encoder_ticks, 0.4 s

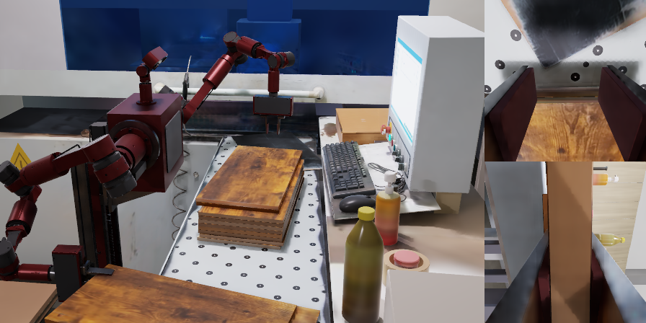R joints 26 -107 -20 -110 -31 -80 -15, 17 -532 18, 100 3 0, 0 0 100, 12. L joints -52 52 44 -99 52 -79 56, 424 361 184, 0 -1 -100, 99 -14 0, 40. Camera 521 -1774 827, -10 93 -34, 99 10 0
2343,827,1820,797,1692,1135,1873,12,1458,2639,2549,917,2639,1150,2684,40

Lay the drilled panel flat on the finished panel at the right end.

2344,827,1821,798,1692,1134,1873,26,1466,2645,2550,910,2646,1160,2672,49
